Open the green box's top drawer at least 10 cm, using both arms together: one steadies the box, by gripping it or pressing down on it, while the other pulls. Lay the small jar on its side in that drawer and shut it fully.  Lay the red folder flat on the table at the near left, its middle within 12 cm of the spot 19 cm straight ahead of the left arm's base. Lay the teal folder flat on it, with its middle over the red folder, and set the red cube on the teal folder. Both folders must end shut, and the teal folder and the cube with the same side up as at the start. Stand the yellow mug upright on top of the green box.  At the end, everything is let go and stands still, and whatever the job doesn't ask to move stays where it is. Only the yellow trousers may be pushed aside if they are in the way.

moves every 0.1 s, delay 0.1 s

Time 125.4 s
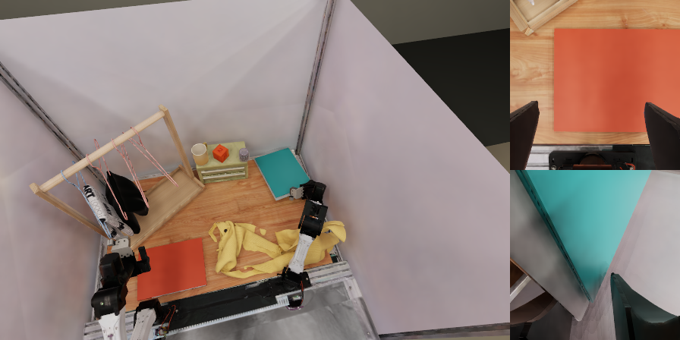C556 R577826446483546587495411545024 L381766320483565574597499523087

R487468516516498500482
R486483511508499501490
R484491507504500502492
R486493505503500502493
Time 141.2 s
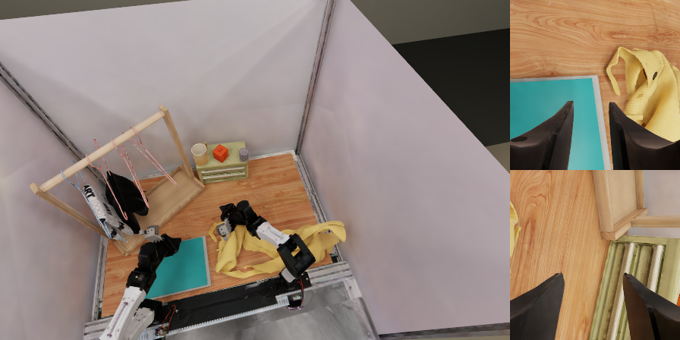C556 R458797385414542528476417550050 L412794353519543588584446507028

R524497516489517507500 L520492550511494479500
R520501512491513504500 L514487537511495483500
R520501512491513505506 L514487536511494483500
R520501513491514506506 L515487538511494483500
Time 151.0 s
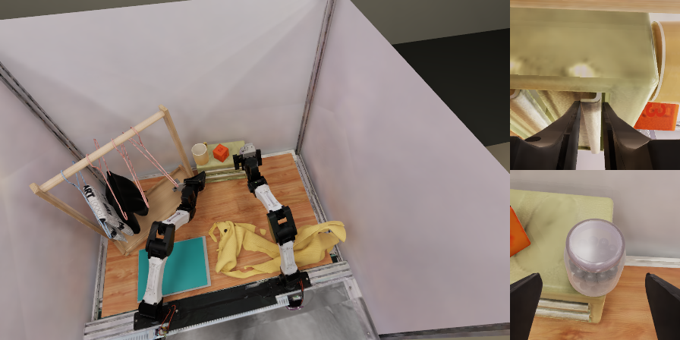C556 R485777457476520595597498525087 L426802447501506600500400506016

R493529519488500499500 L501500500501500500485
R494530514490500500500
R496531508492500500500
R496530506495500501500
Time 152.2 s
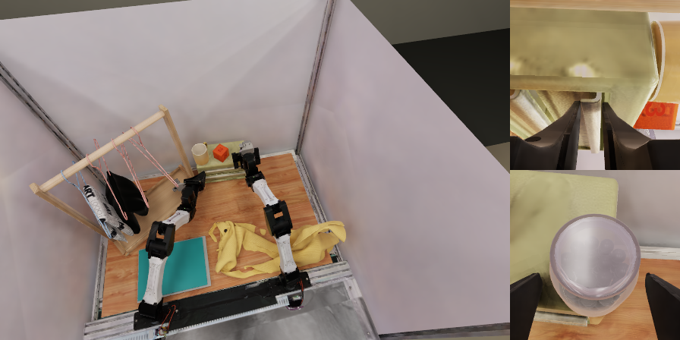C556 R483787463477529593597498525087 L426802447501504600500400504016

R498520502496500501500 L506500459
R499519500495500500500 L504500457497499501490
R500519498495500499500 L502500469497499501490
R501518497495500498500 L501499472497498501490
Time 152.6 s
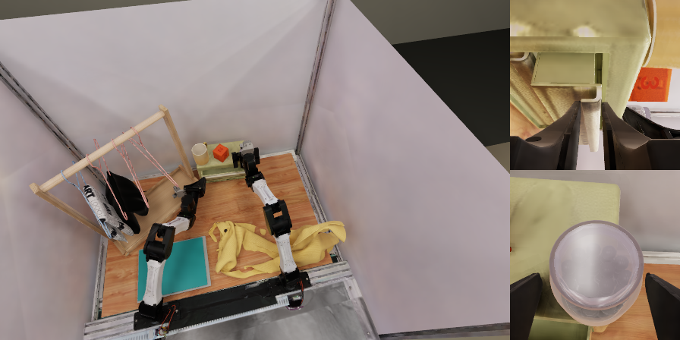C556 R482787464476526594597501524087 L428802436502502600499400502016

R501518496495500497500 L501499474497498501490
R501517496494500497500 L501499471496498501490
R501517496495500497500 L500499478496498501490
R502517496495500497500 L500499482497498501490
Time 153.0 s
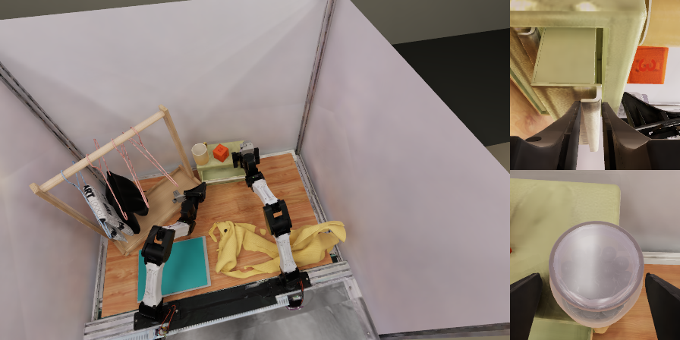C556 R482787465476526594597502524087 L429802429502502600499400502016

R502516496495500497500 L500499483497498501490
R502516497495500497500 L500499482497498501490
R502515497495500497500 L500499483497498501490
R502514497495500497500 L499499485497498501490
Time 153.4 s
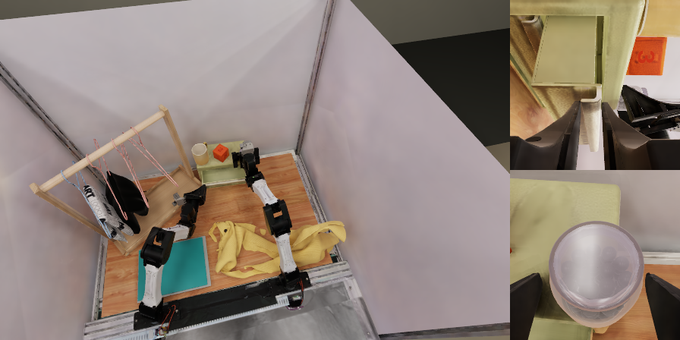C556 R482787465476526594597502524087 L429802425502502600499400502016

R502514497496500497500 L500499485497498501490
R502514497496500497500 L500499485497498501490
R502514497496500497500 L499499486497498501490
R502514497496500497500 L499499489497498501490
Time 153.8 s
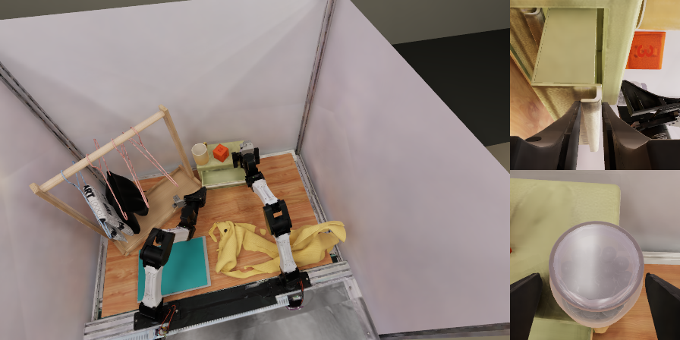C556 R482787465476526594597502524087 L430802422502502600499400502016

R502514497496500497500 L498499492497498501490
R502514497496500497500 L498499493497498501490
R502514497496500497500 L498499493497498501490
R502514497496500497500 L498499495497499501490
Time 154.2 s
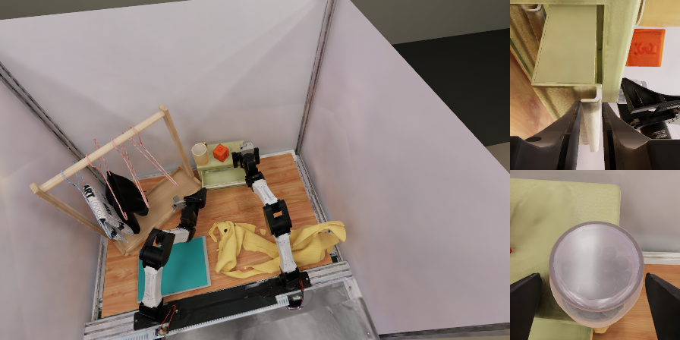C556 R482787465476526594597502524087 L430802421502502600500400502016

R502514497496500497500 L498499498
R502514497496500497500 L498499500
R503514497496500497500 L498499500
R503514497496500497500 L498499500
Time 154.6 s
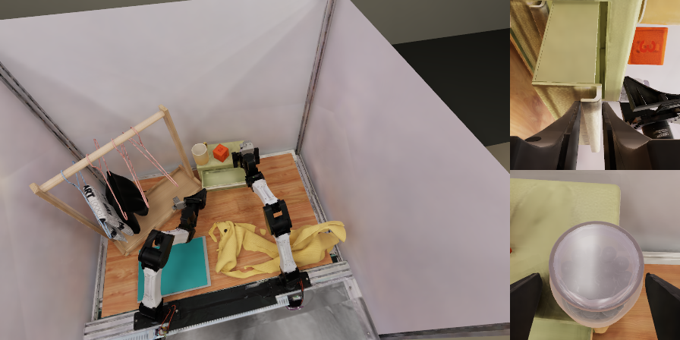C556 R482787465476526594597502524087 L430802420501505600500400505016

R503514497496500497500
R502514497496500497500
R502515497496500497500
R502514497496500497500
R502504498502499499500
R502494498509498501500
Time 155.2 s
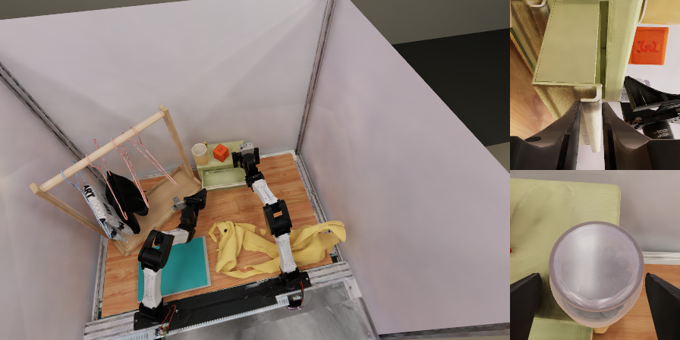C556 R482787465476526594597502524087 L430802420501505600500400505016

R502488498515498503500
R502481497519497503500
R501480496522497504500
R501479496524496504500
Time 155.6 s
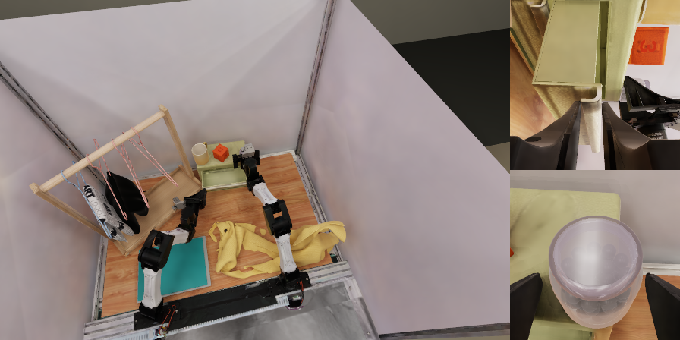C556 R482787464474512596597503526087 L430802420501505600500400505016

R501478496525496505500
R501477497527496505500
R500477498528496506500
R501478497529496507500
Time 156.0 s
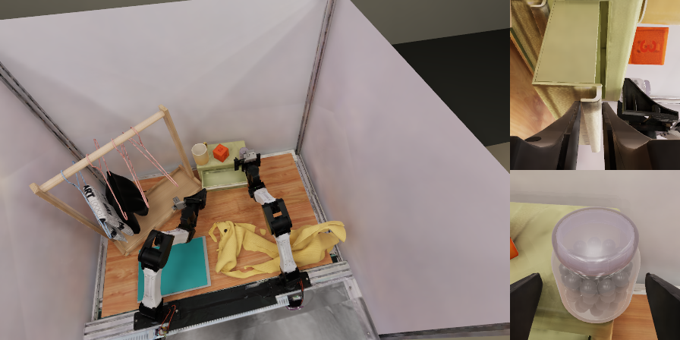C556 R482786463471494596596503529087 L430802420501505600500400505016

R501479497522498505500
R502480497516499503500
R502482497509500501460
R502483497507500500460
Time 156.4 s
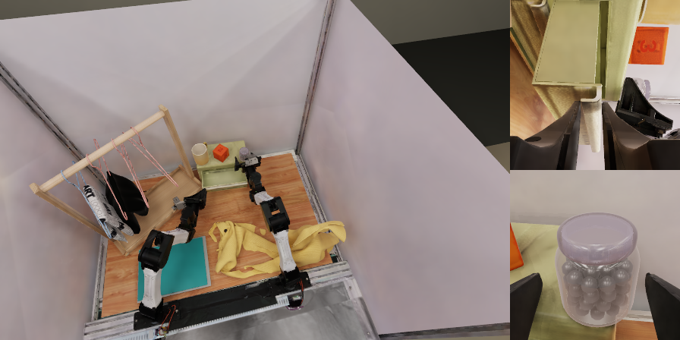C556 R482785463469477592595503532082 L430802420501505600500400505016

R503484498506501500460
R505485498505501500460
R504485499505501500460
R504486499504501501460
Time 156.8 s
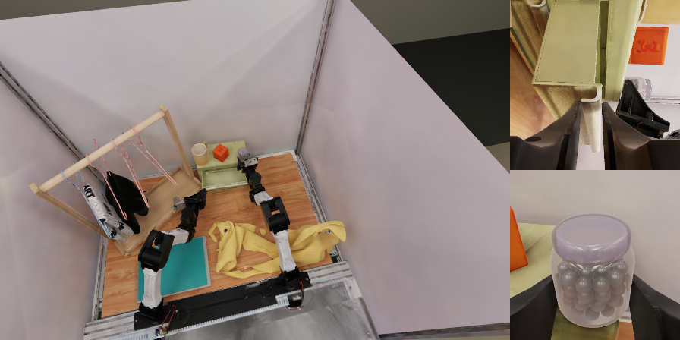C556 R481785463468476592594501533056 L430802420501505600500400505016

R503478495499500499490
R503470492494499498490
R497472484487499496490
R491473478483499495490
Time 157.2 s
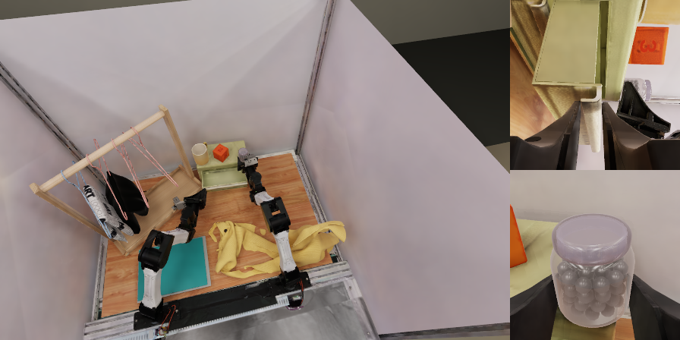C556 R482785462468481593595500533056 L430802420501505600500400505016

R484476473481499495490
R480479470479499495490
R474482467479499495490
R471484466477498495490
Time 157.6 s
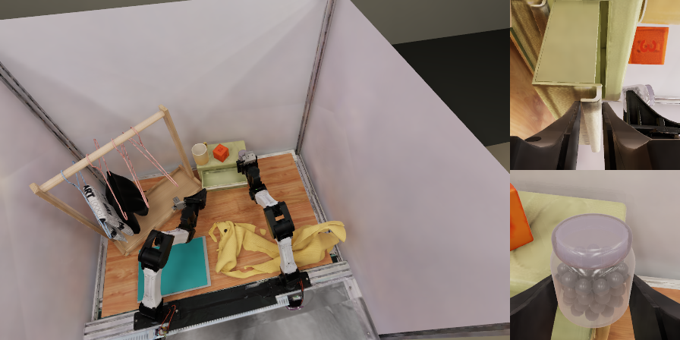C556 R482784457469504595595498531056 L430802420501505600500400505016

R472487467476499495490
R474491467475499495490
R476497468474500496490
R477499469475500497490
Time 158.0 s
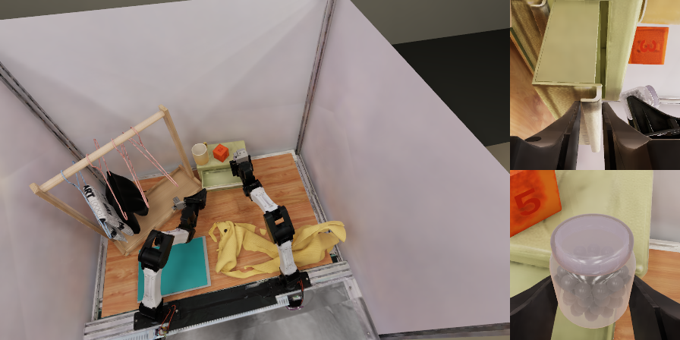C556 R476788449470532590594495533056 L430802420501505600500400505016

R480489481480503499490
R481486491484504501490
R482490496484505501490
R483496497484506500490
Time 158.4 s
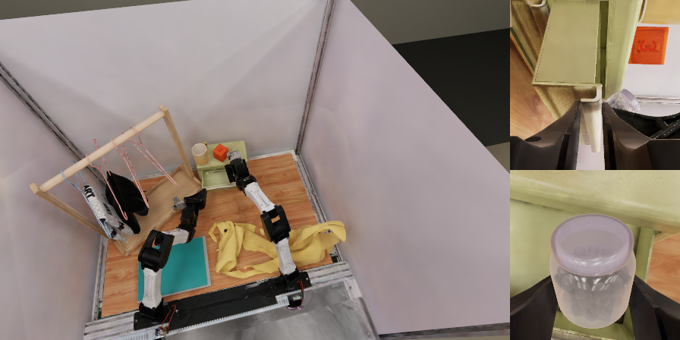C556 R473797442476561575594495534056 L430802420501505600500400505016

R483497498486506501490
R484495497489506502490
R485485498496505504490
R485480501500504505490
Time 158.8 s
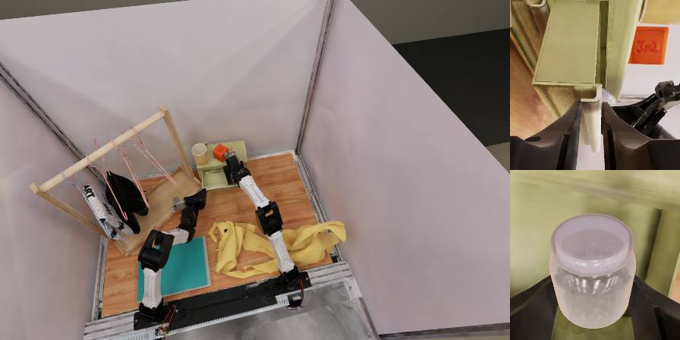C556 R471807441484578560595495532056 L430802420501505600500400505016

R486482501501503505490
R485486502500503505490
R485485502502503505490
R486487501502502505490
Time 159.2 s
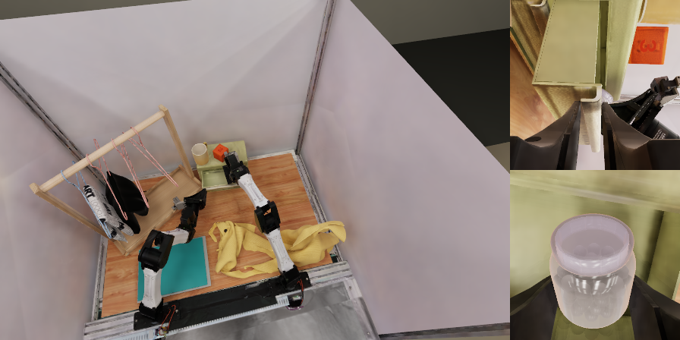C556 R471808441486581557595495531056 L430802420501505600500400505016

R486490502502503506490
R485493502501503505490
R486496502500503505490
R486499502499503505490
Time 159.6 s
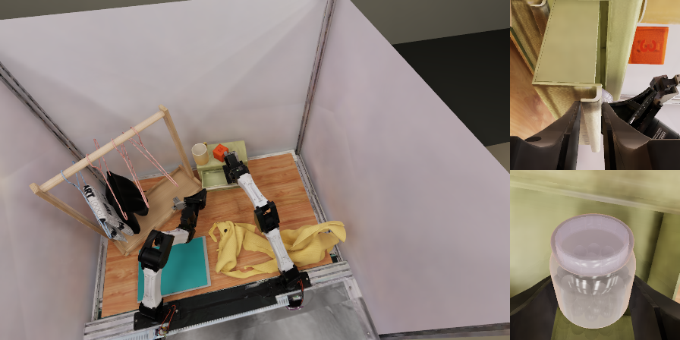C556 R471808441487582556595495530056 L430802420501505600500400505016

R486500502500503505490
R486500501500503505490
R486500501501503506490
R486500501501502506490
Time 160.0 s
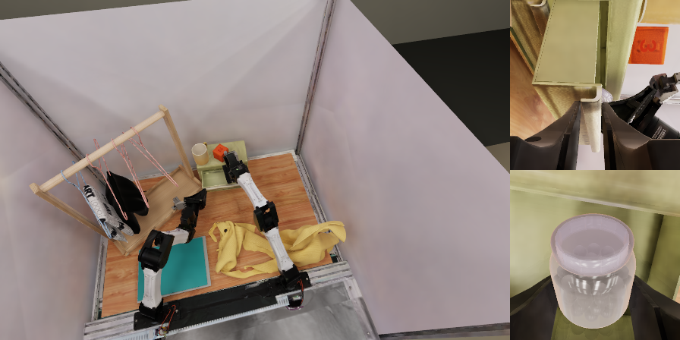C556 R471808441487582556595495530056 L430802420501505600500400505016

R486500501501502506490
R486500501501502506490
R487500501501502505490
R487500501501501504490
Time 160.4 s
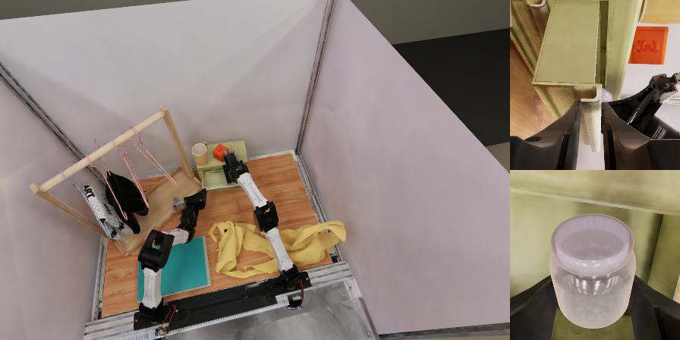C556 R471808441487582556596496528056 L430802420501505600500400505016

R488500501501500503490
R489500501501499503490
R490500501
R492500500
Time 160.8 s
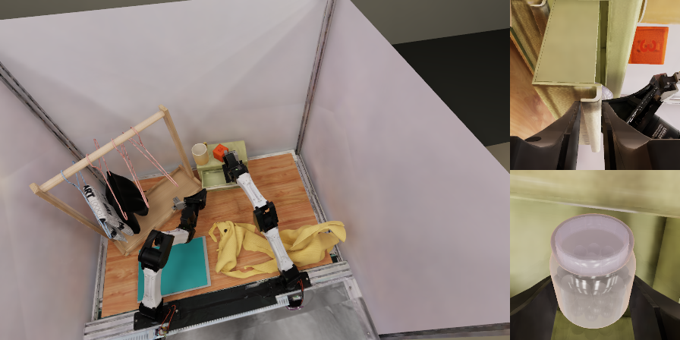C556 R470808441487581557596497526056 L430802420501505600501400505016

R495500500
R496500499
R497500499
R498500499
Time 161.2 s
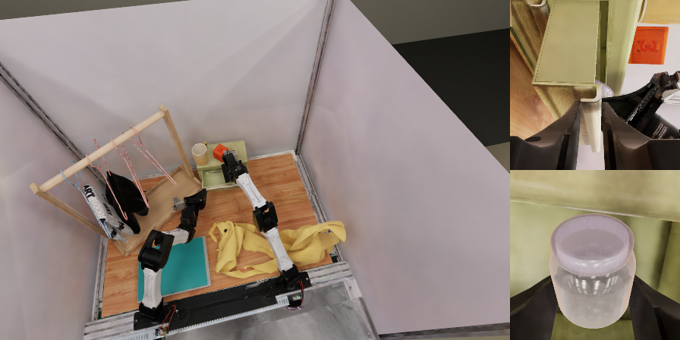C556 R469808442486581557596498527056 L430802420501505600501400505016

R498500499
hold
hold
hold
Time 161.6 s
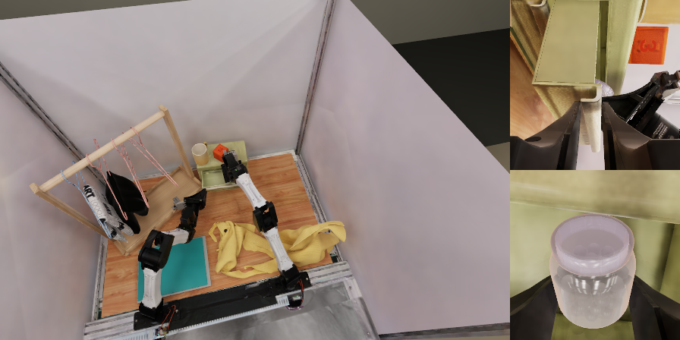C556 R468808442485581557596499527056 L430802420501505600501400505016

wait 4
R501500498
R501500498499500499519
R501500498499500499519
R501500498499500499518
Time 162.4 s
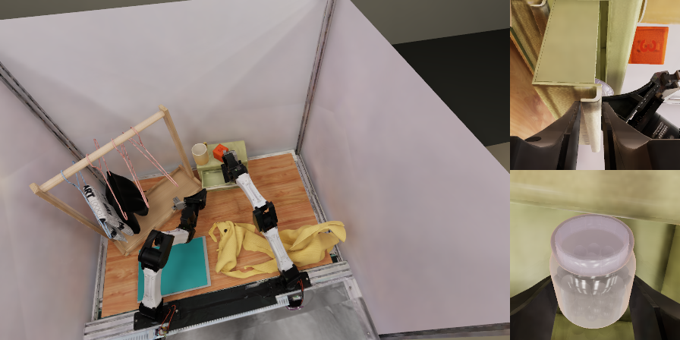C556 R468809441484581556596500528064 L430802420501505600501400505016

R504490502
R506487500
R506487500
R506487500
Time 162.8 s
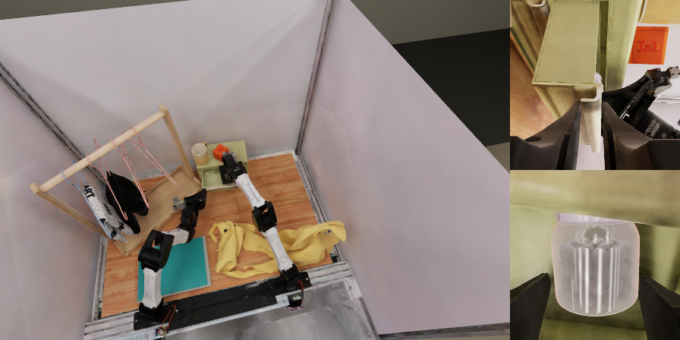C556 R467811441484582555596501528073 L430802420501505600501400505016

R505475497505500500500
R505463494508500501500
R507450489513500503500
R506438486517499504500
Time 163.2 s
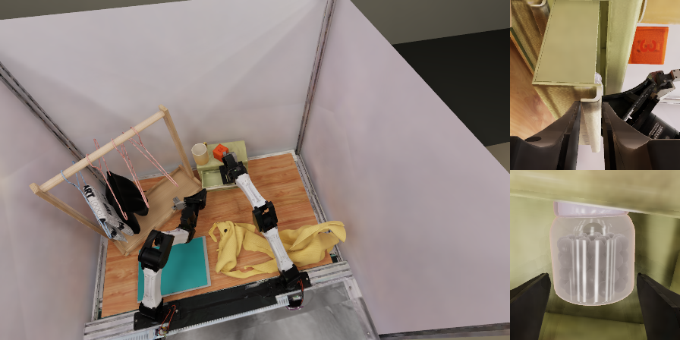C556 R468809440484581556596500527073 L430802420501505600501400505016

R505435487521497506500
R502436491523496508500
R505441502526494511506
R507442512529492514506
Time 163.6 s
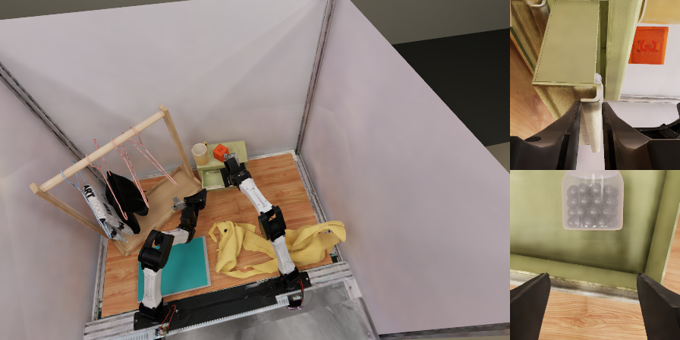C556 R472797430481576562595498532074 L430802420501505600501400505016

R508438521533489517513
R509432526535487520510
R510429531536486521507
R508429531536484522500
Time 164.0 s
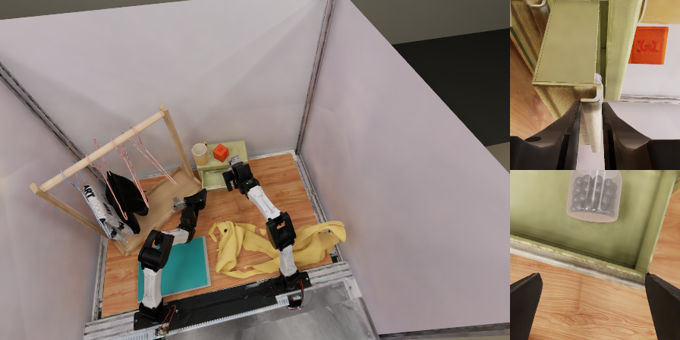C556 R477790428466563570590500543087 L430802420501505600501400505016

R503432530535482522500
R500436528533480522500
R499438527532479522500
R499438525531478522500
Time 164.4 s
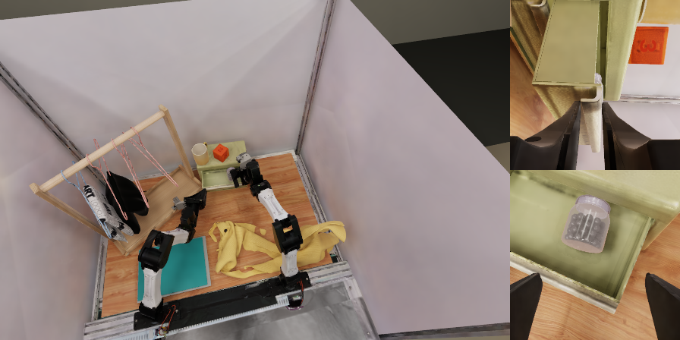C556 R479784433449546573583505555087 L430802420501505600501400505016

R499440523531477521500
R499446521530477520500
R497460516524482515500
R497472510517488510500
